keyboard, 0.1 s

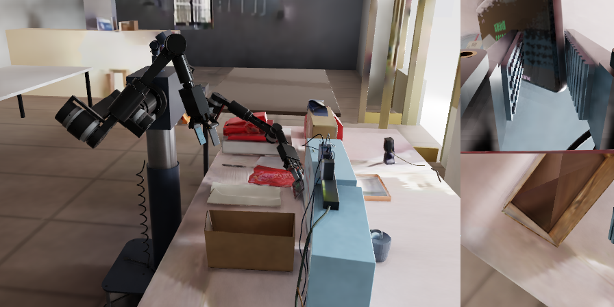R -69 463 1357, 32 95 -6, 54 -23 -81, 84. L 331 805 1856, 24 48 -85, 79 41 46, 23. Camera 852, 0 34 94, 100 0 0

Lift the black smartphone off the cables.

L> a4 r6 w1 x23
